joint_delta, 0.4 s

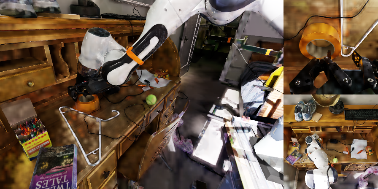R joints -16 55 18 -82 -43 158 42, 819 -7 87, 44 -9 -89, 23 97 2, 51. Camera 369 458 445, 25 -84 -48, -94 -32 7

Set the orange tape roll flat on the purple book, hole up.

R491522518528513467463499
